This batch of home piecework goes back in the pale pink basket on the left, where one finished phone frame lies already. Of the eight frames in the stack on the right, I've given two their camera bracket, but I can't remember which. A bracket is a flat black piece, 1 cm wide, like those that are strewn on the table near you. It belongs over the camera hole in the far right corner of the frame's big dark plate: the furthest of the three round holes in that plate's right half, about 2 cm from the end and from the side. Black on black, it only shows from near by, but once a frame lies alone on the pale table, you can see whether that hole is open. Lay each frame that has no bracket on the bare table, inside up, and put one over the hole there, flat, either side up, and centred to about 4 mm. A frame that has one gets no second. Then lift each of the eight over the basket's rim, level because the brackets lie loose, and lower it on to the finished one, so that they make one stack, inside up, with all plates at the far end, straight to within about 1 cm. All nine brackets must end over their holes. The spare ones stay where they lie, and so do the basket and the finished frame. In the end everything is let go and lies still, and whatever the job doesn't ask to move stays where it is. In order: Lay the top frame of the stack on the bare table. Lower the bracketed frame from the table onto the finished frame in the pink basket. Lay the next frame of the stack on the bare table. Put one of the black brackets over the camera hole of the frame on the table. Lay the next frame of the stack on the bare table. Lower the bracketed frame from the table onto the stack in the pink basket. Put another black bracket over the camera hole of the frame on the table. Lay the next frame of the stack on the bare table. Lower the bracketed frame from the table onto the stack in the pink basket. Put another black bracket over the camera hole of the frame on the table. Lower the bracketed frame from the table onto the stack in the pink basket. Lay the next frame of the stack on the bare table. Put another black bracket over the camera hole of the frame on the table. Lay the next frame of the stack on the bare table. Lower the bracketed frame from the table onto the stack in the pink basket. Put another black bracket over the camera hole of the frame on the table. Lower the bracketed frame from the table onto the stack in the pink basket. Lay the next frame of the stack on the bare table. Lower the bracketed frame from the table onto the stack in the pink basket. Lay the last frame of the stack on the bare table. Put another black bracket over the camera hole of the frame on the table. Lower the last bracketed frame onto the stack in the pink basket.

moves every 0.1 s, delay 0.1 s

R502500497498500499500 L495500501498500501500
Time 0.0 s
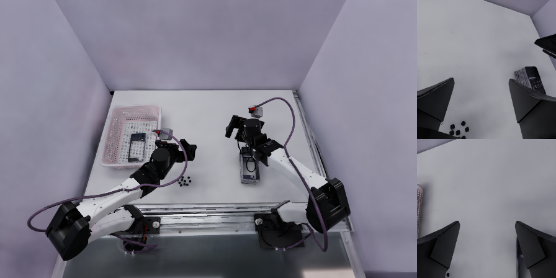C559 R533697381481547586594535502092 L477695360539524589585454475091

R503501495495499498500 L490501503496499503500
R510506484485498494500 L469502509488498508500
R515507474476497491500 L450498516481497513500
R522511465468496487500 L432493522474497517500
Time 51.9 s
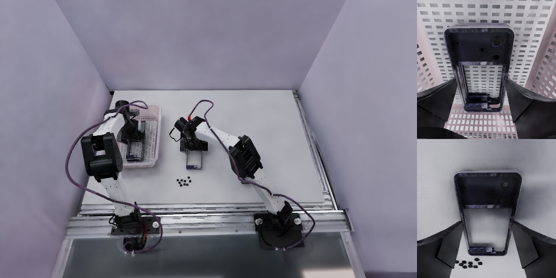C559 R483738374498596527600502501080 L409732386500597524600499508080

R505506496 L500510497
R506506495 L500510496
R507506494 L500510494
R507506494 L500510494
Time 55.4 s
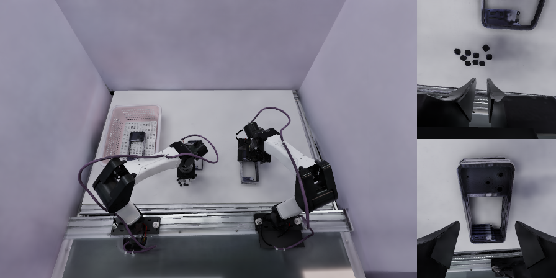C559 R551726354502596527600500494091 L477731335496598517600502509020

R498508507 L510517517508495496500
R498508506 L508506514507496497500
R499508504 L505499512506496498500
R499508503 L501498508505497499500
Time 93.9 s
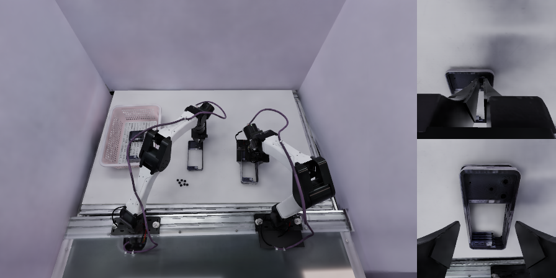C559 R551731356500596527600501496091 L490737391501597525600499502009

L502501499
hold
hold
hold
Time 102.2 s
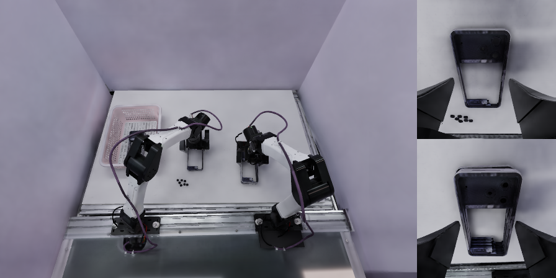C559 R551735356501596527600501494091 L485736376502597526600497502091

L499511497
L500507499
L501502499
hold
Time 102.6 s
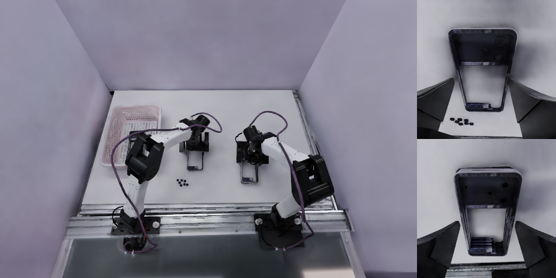C559 R551735356501596527600501494091 L485739374501597524600499502091

hold
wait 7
R500499500500500500493 L500499499500501500493
R500499500500500500493 L500499500500501500493
R500500500500500500494 L501499500500501500494
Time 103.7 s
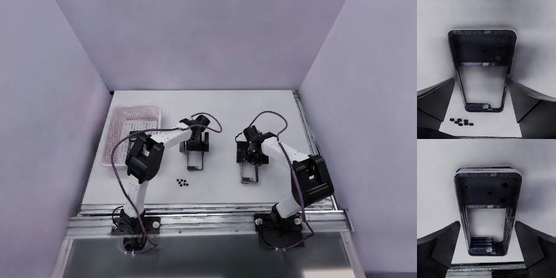C559 R551735356501596527600501494088 L485740375501597524600499502088

L500499500
L500499500
hold
R500499501500500500494 L500499500500500500494
R500499501500500500494 L501499500500500500494
R500499501500500500495 L501499500500500500495
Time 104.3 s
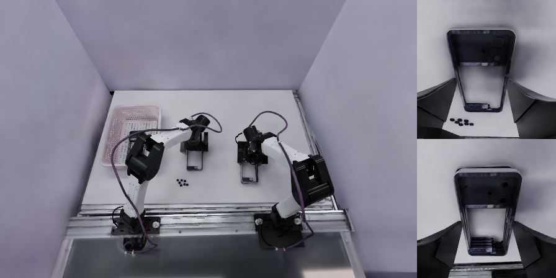C559 R551735356501596527600501494082 L485740375501597524600499501082

hold
hold
hold
R500499500500500500486 L500499500500500500486
R500499501500500500486 L500499500500500500486
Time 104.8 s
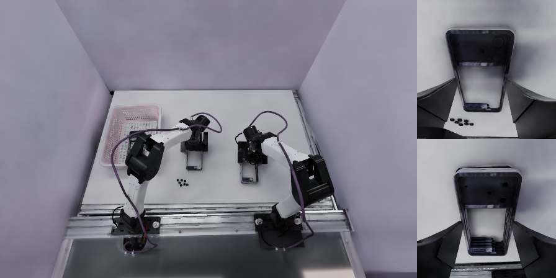C559 R551735356501596527600501494081 L485740375501597524600499501081

R500500501500500500487 L500499500500500500487
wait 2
R500496501 L500494500
R500492501 L500490500
R500482501 L498469501
R499472502 L496449501
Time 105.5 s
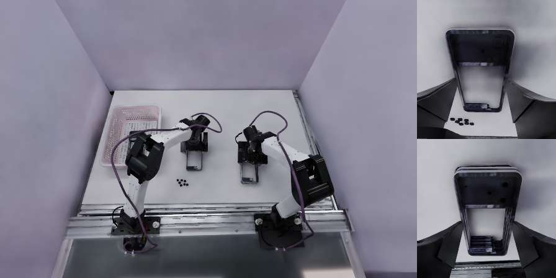C559 R551734355501597526600500494080 L484739374500597523600499501080

R494472503 L479427506
R490475503 L460413508503499498490
R469484505 L432412509502498499490
R449490510 L414416511502497499490
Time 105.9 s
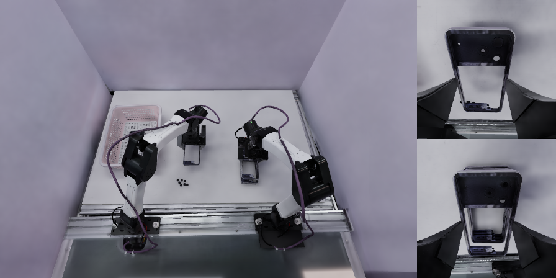C559 R551728357501597526600500494080 L482727376501597522600499501080

R426495515501499501490 L408440509
R416500519 L408464505499501501490
R416499519500501501490 L412484504498503501490
R416497520 L414493506498504501490
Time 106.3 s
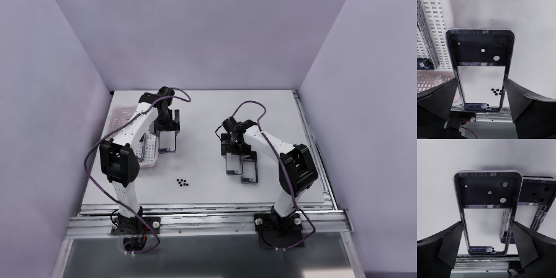C559 R528726362499597525600501500080 L450705382499597525600498509080

R417499519501502500490 L415507507499504500490
R418502518501501500490 L415517508500504500490
R425512514 L427537508501504500490
R432521511499501498490 L438551512503505500490
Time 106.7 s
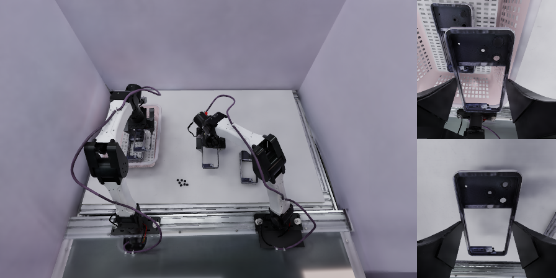C559 R500726370497596527600503502080 L422707383498598521599499512080

R456524505499501497490 L463553514504506500490
R475524501499502497490 L480548516505506499490
R494514495499502497490 L494532518505505499490
R497502497 L499519516505504499490
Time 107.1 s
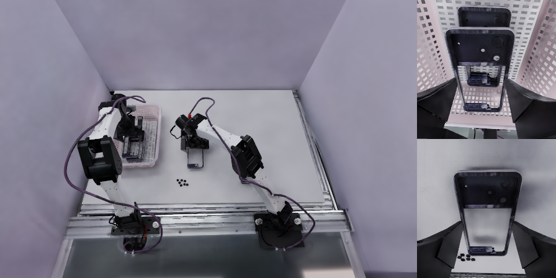C559 R485735373498597525600501503080 L409721382498598520599500510080

R496496500 L500510513505502499490
R496496501 L501508510504501499490
R496496501 L501508507
R496496501 L501507505
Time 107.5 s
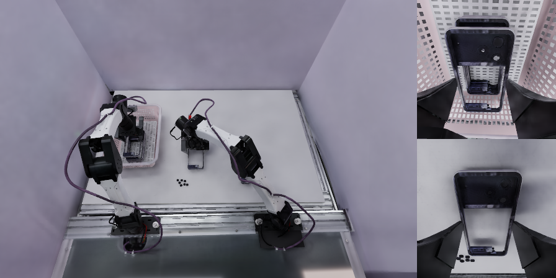C559 R485736372499597524600500502080 L409723385499597523600499508080

R497497501 L501506504
R497498500 L501506502
R498498499 L500504501
R498499499 L500503500
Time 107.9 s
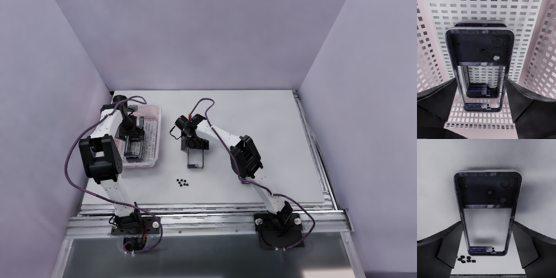C559 R485736373500597526600500501080 L409724386499597525600499508080

R498498499
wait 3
R499501500 L500502499
R499503500 L500505499
R499508500 L500513498499500501490
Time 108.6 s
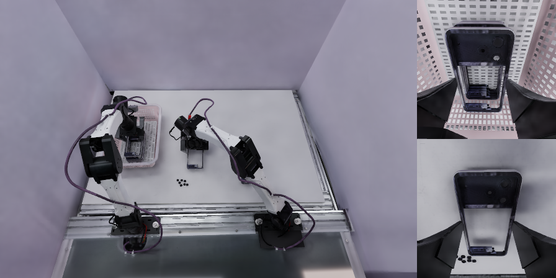C559 R484736373500597526600500501080 L409725386500597525600498508080

R500514499 L499519499
R501516498 L499518500
R502516497 L499515502
R501510498 L499507504
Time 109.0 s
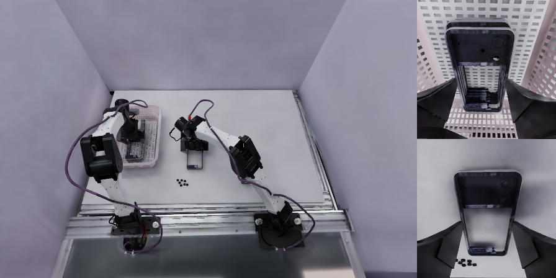C559 R484738373499596526600501501080 L409730385500597523600498508080

R501507499 L499502504
R502507498 L499500503
R503506497
R503506497
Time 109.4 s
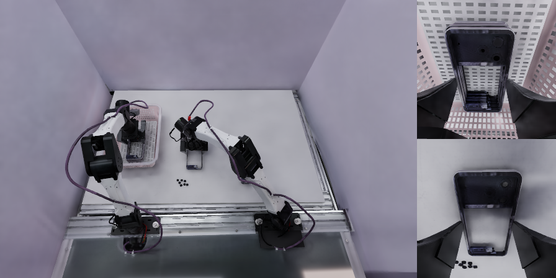C559 R483739373498596527600502501080 L409731385500597524600498508080

R503506497
R503505497500500499514 L499500500499500501514
R502504498500500500512 L499500500499499501512
R501501499500500500511 L499500500499499501511
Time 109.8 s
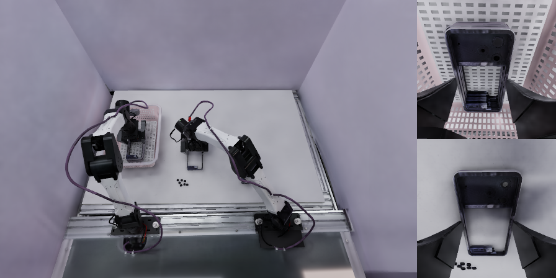C559 R484740373499597526600500501085 L409731386500597524600498508085

R499496501
R499496501 L499498500
R499496500 L499498500
R499496500 L499498500
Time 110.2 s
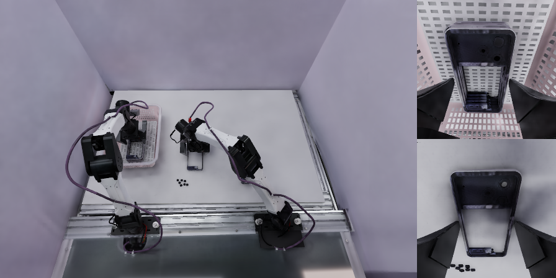C559 R485741372500597526600500501091 L409732385500597523600498508091

R499496500 L500498500
R499497500 L500498500
R499490500 L500493501
R499484500 L500488501
R499467500 L500465501
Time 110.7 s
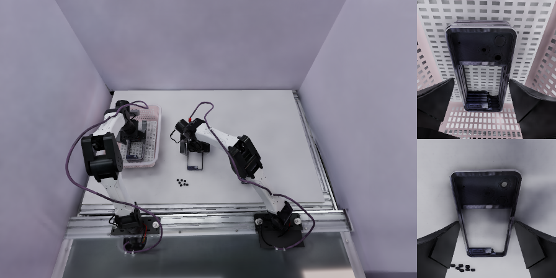C559 R485741372500597526600500501091 L409732385499597523600499508091

R499450501 L501445500
R501453500 L513429490
R506466496 L524423478
R530488487497500497500 L546439456499502499500
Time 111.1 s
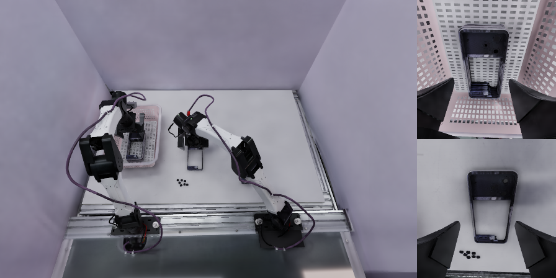C559 R483729374496596529600504501091 L409718387499597524600499508091

R546497484497500497500 L563452443499505499500
R568499481498501498500 L572469436500515499460
R576493487 L574485433499524499460
R580493493503502504500 L572496435498533499460
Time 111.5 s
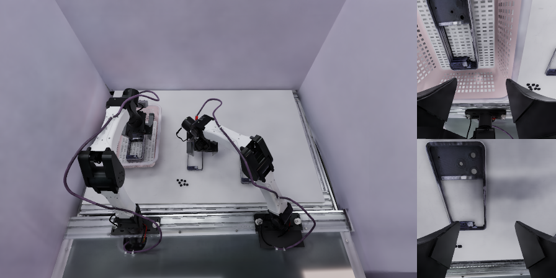C559 R498729365503597524600497501091 L428704374502597524600499497068

R579497494503501504500 L570500438499539499466
R577502491502500504500 L570500440500543499470
R576506488500499503500 L570499440500546499483
R575507486 L571501440500547498500
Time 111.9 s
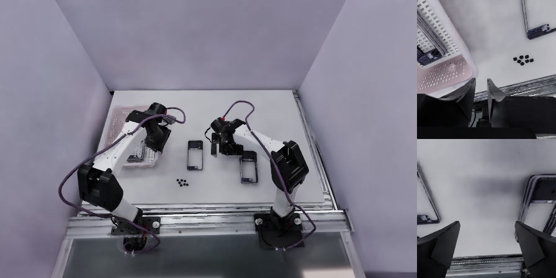C559 R526726361503596527600499495091 L452704355509597521591500459020

R573507486499498502500 L570504439500547498500
R554512490499497502500 L559521444499546498500
R537517493499496501500 L549533453499546497500
R515521498498494501500 L531551471500546496500
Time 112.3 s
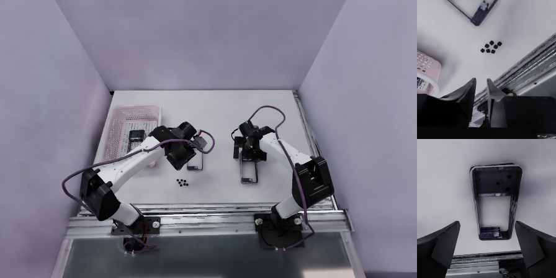C559 R549726356503596528600500490091 L474707336516598512561500421020

R504523500498494501500 L520562487501547495500
R500518502498496502500 L514567497502549494500
R499514502498497502500 L514568501502551493500
R499512501497498502500 L515554503502545492500
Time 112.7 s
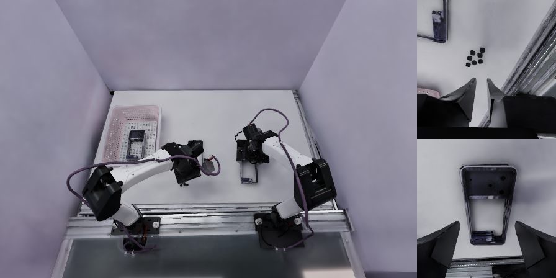C559 R551730356502596529600500494091 L477725329517599501523497403020

R500511500497499501500 L515540503502538491500
R501511499496499501500 L514521503502526491500
R501511498496499501500 L512510501502517492500
R501511498496499501500 L508506499500510494500
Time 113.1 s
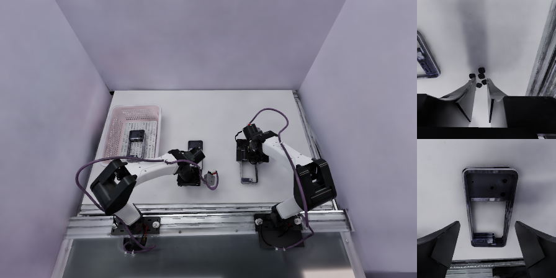C559 R550730356501595530600501495091 L479737329520598496491498400020

R501510498496499500500 L504506496499506496500
R501508498496499500500 L502506494498505497500
R500504499 L501506493497504497500
L501505493497503498500
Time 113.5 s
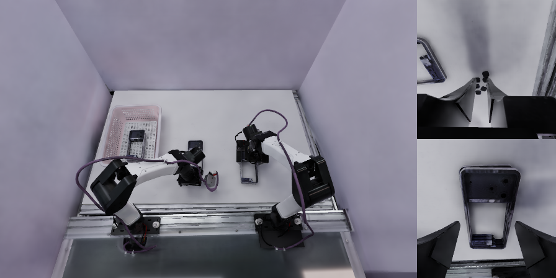C559 R551733356501596527600501495091 L480737330522598497486500401020

L502502496
L502500499
hold
hold
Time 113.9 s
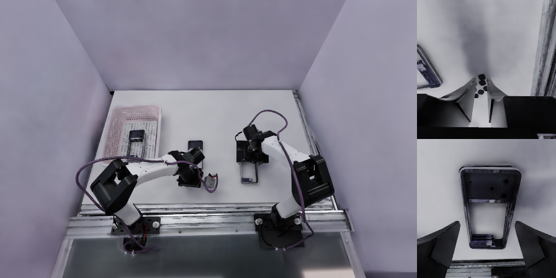C559 R551733356500597526600501496091 L480738329523597494483498401020

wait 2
L498502500
L498504500
L498508501
L499510501
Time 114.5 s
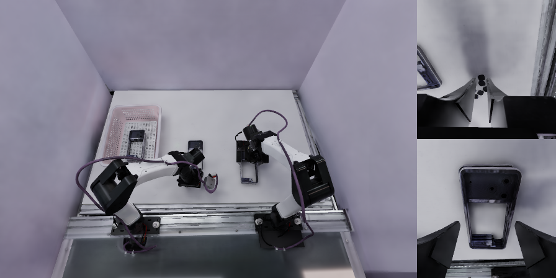C559 R551733356500597526600501496091 L480739328524597494483498401020

L499511502
L500509502
L500507502
L500507502
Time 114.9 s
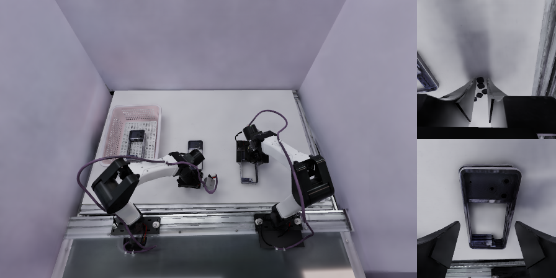C559 R551733356500597526600501496091 L480740328523597493483497401020

L500507502501499500481
L500507502501499500481
L500507502501499500487
L500507503502499500492
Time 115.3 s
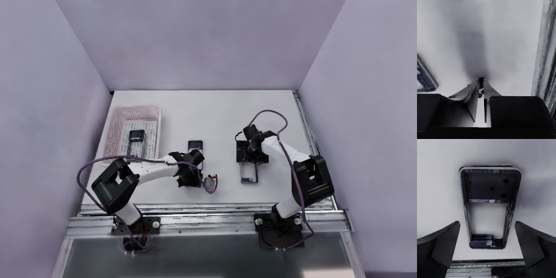C559 R551733356500597526600501496091 L480740328524597493483497401009

L500507503502499500492
L500507503501499500492
L500507503
L500507503
L500501503
L500495503
L500479503
L500463503
L501461508501495500492
L504461514502490499492
L505470525502478499492
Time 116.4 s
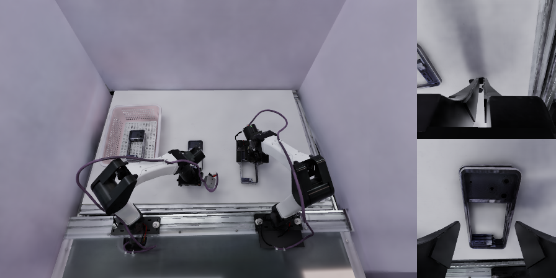C559 R551733356500597526600501496091 L480737328523597492483496401009

L505479533501467500492
L508484542501457501492
L509489548500451502492
L510491550501448502492
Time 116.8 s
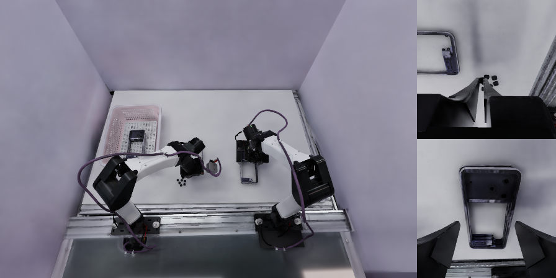C559 R551733356500597526600501496091 L483732338525597499511496401009

L511489552502447501492
L511487553503446500492
L512487554504445500492
L511487553503445500492
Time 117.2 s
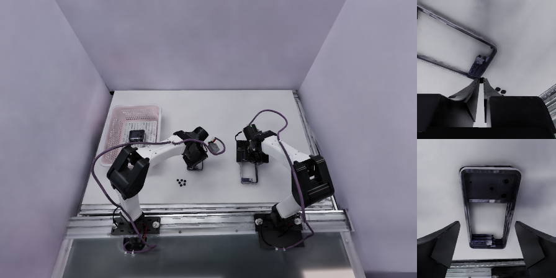C559 R551733356500597526600501496091 L486733352521597509554496416009

L509488552503445501492
L506488549502445501492
L504488548501444502492
L502491543501447502492
